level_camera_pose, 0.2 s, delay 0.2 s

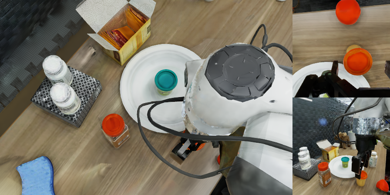R 99 664 141, 0 100 -1, -65 -1 -76, 74. Camera 736, 0 95 32, 100 0 0
R525666285500600499435499424074

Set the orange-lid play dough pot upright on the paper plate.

R525673286500600500435500424034
